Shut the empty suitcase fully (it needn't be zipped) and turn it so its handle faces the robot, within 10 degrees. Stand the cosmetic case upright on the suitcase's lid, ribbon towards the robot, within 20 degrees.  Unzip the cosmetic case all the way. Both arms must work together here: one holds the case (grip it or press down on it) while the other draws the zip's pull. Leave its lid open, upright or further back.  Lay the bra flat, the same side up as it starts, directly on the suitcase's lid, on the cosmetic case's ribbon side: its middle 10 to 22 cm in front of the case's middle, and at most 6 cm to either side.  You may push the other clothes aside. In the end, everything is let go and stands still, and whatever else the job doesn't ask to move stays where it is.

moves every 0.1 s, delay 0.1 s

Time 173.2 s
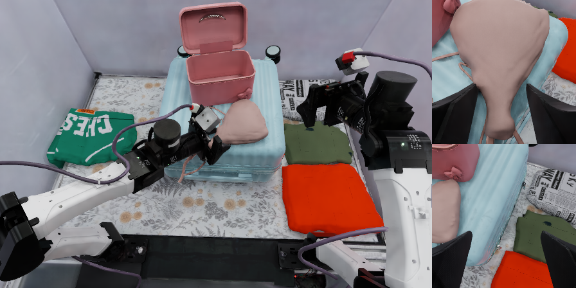C559 R564618355469540586594500534089 L510646343582519554556497417063

L501503499
L500503499
L500503499
L500503499
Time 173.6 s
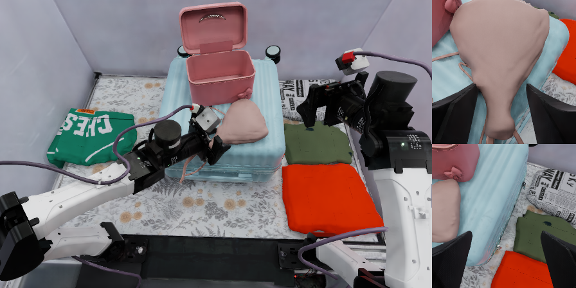C559 R564618355469540586594500534089 L510646343581519555557497418063

L500503499
L500503499
L500503499
L500503499
L500503499
L500503499
L500503499
L500503499
L500503499
L500503499
L500503499
L500503499
L500503499
L500503499
L500503499
L500503499
L500500500500500500528
L500498500500500500528
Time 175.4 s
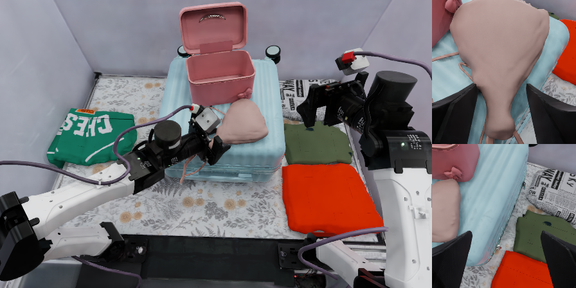C559 R564618355469540586594500534089 L510646343581518555557497418063

L500498500500500500527
L497499504
L488491500
L481483495
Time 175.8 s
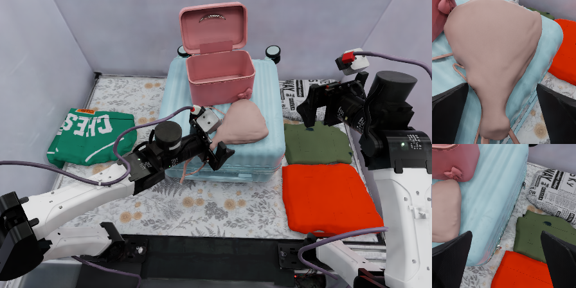C559 R564618355469540586594500534089 L511646342583518553555497416089

L471474487499496502500
L465465483499495502500
L458454481500492503500
L453444483501489503500
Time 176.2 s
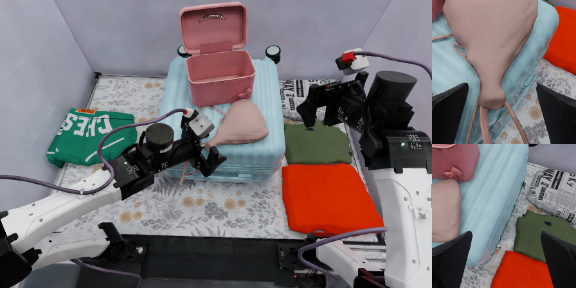C559 R564618355469540586594500534089 L504646336581527552555495417089

L449443492502487502500
L447451500501486502500
L448464506500486503500
L447471512500485503500
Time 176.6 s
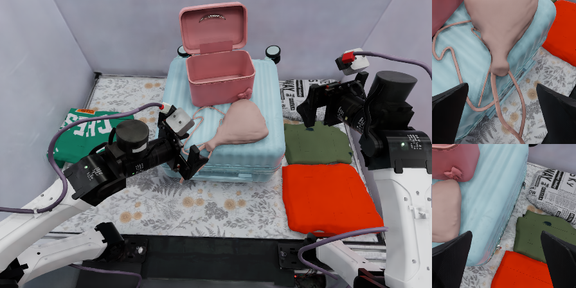C559 R564618355469540586594500534089 L491635331575533557562494422089

L448471512501486503500
L451467511503487501500
L464465507505492500500
L471465506507495499500
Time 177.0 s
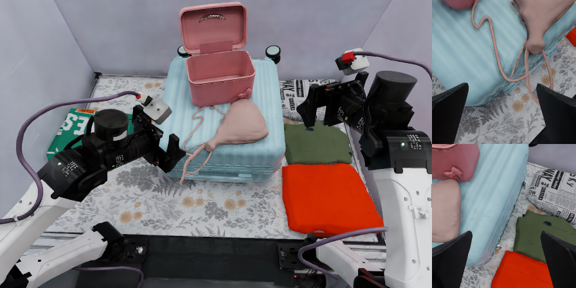C559 R564618355469540586594500534089 L475635334562544565574493433089

L476466505508497500500
L477466507509497500500
L480464507510497500500
L484464508511498499500
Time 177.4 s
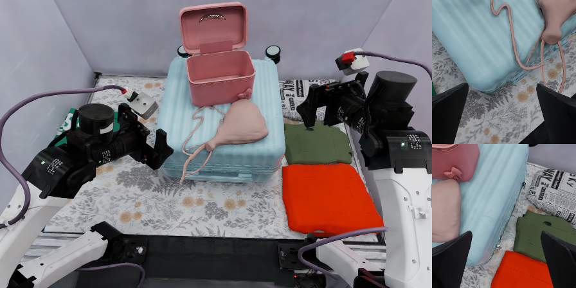C559 R564618355469540586594500534089 L467634335557549566579492439089

L486465508511499499500
L487466508512499499500
L488465508512499499500
L489465508513500499500
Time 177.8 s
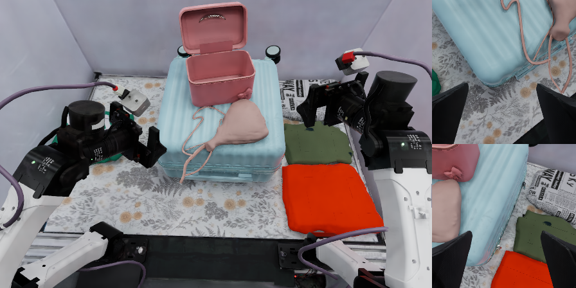C559 R564618355469540586594500534089 L464634335555551567580491441089

L489464509513499499500
L492464509513500499500
L495465509513501499500
L497465509514501499500
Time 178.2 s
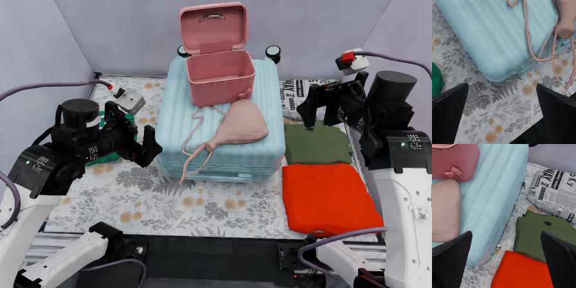C559 R564618355469540586594500534089 L461633335553551567581491442089

L497467509514501499500
L498467510514500499500
L498467510514500498500
L498469509513500498500
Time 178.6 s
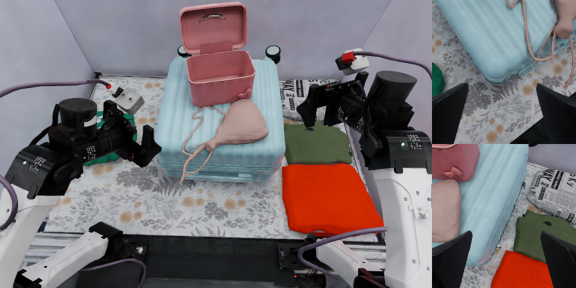C559 R564618355469540586594500534089 L461631335554550568581492441089

L499477508511500498500
L500486506507500499500
L501492504504501499500
L501497502
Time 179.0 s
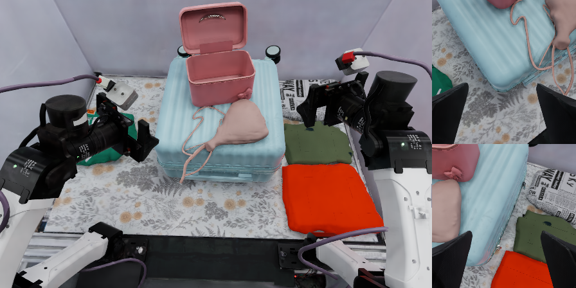C559 R564618355469540586594500534089 L460625336554543572581497441089

hold
hold
L501502500
L500502500
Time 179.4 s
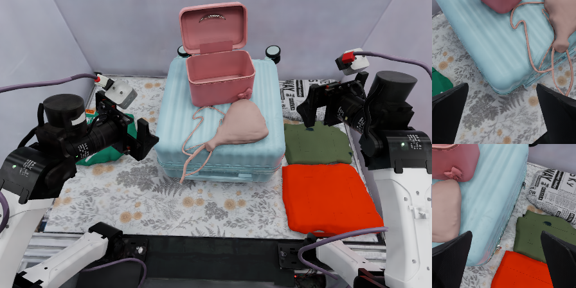C559 R564618355469540586594500534089 L461624337555541572580497440089

L500502500
L500503500
L500502500
L500502500
L500502500
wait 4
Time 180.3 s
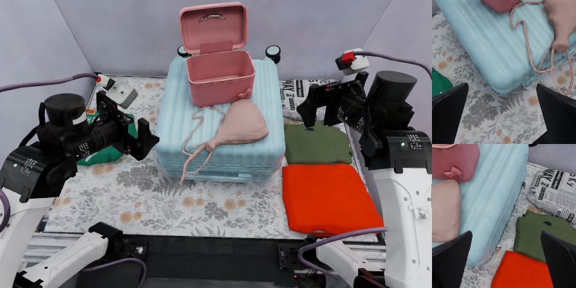C559 R564618355469540586594500534089 L461624337555542572580497440089

hold
hold
hold
hold
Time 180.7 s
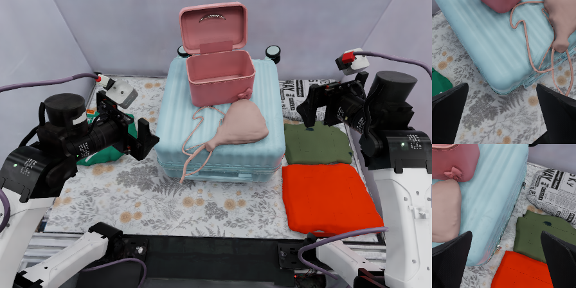C559 R564618355469540586594500534089 L461624337555542572580497440089

hold
hold
hold
hold
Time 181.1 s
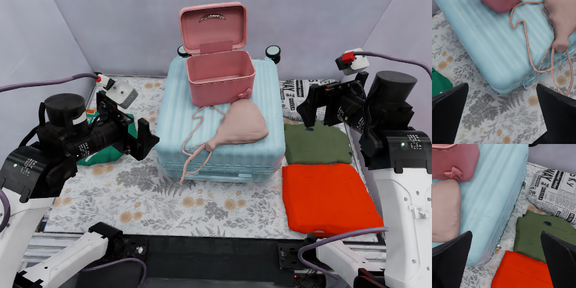C559 R564618355469540586594500534089 L461624337555542572580497440089

done
